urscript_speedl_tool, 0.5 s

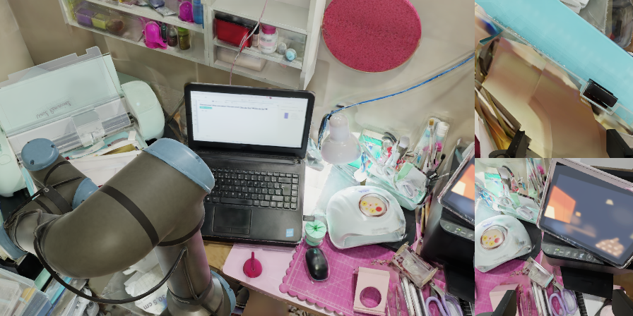R 526 752 492, 11 88 45, 96 1 -26, 87. L -456 1075 679, -8 99 9, -40 5 -91, 76. Camera 1174, 0 77 64, 100 0 0

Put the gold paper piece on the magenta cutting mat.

speedl(in_tool([0.000, 0.000, 0.000, 0.00, 0.00, 0.00]), a=5) # right
rq_move(1) # right
speedl(in_tool([-0.001, 0.000, 0.002, 0.00, -0.01, 0.00]), a=5) # left
rq_move(158) # left
